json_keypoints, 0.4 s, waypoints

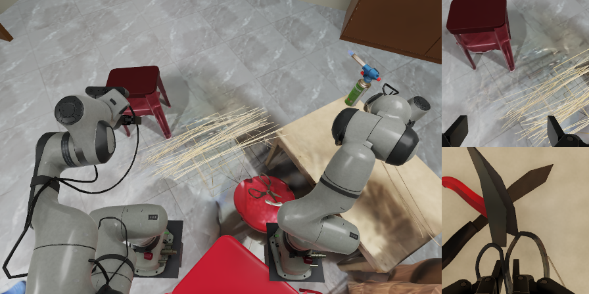R 487 -754 488, 10 -2 -99, -27 -96 -1, 14. L 352 364 820, 50 1 -86, 0 -100 -1, 88. Camera -153 1 1594, 46 1 -89, 2 -100 0
{"right": {"points": [473.9, -751.0, 607.0, 491.2, -737.3, 487.8, 481.9, -770.5, 487.6]}, "left": {"points": [291.9, 363.3, 923.8, 352.2, 309.9, 819.7, 352.1, 418.1, 820.4]}}

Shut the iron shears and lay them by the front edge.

{"right": {"points": [438.0, -723.6, 606.8, 452.3, -716.3, 487.5, 443.4, -734.7, 487.0]}}
